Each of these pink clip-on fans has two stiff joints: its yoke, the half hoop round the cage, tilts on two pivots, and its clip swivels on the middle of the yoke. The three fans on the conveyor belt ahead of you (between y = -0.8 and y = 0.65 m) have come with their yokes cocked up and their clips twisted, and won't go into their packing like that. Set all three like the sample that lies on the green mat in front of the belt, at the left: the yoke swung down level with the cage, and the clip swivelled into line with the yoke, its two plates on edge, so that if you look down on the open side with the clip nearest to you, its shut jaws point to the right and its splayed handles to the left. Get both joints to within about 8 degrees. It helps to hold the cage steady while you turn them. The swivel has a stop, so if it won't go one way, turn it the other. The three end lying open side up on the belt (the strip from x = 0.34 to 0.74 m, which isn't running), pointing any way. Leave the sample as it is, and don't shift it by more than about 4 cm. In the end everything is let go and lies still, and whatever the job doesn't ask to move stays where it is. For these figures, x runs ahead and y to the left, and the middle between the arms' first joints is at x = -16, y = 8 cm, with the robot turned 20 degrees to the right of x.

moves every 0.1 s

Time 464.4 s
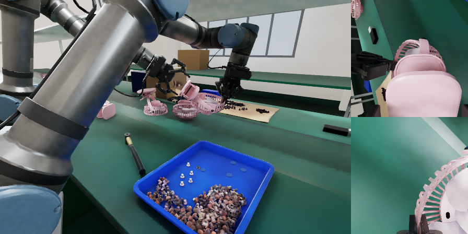C520 R555555449479597509402479500006 L512535444580559512443581486087

L509509501
L510508501
L508507501
L508506501
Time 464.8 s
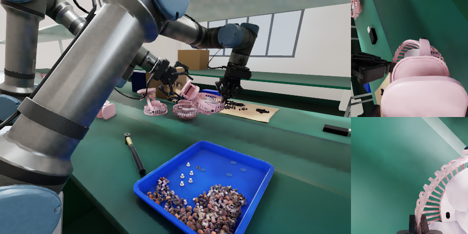C520 R555555449479597509402479500006 L515538444580559512443581486087

L505505500
L505504500
L502503500499499500460
L502502500499499500460
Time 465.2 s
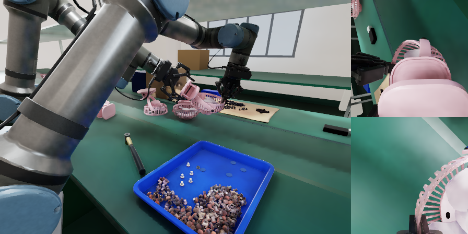C520 R556555449479597509402479500006 L517539445580559512443581485083

L500501500500500500460
L500501500500500500460
L500501500500500500460
L500501500500500500460
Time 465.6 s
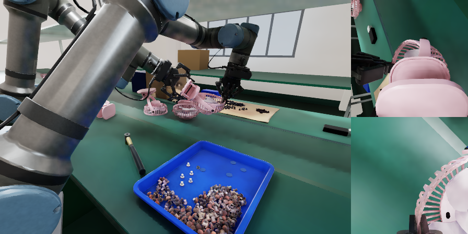C520 R556555449479597509402479500006 L517539445580559512443581485080

L500501500497498500490
L500501500494495499490
L500501500489491498490
L500501500486490497490
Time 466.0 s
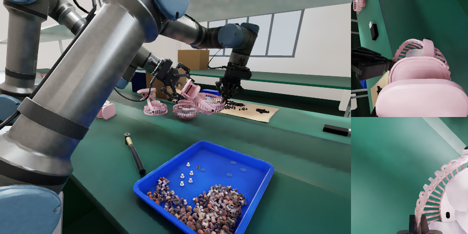C520 R556555449479597509402479500006 L517539445580558512446580474080

L500501500486490497490
L500501500488491498490
L500501500494495499490
L500501500498498500490
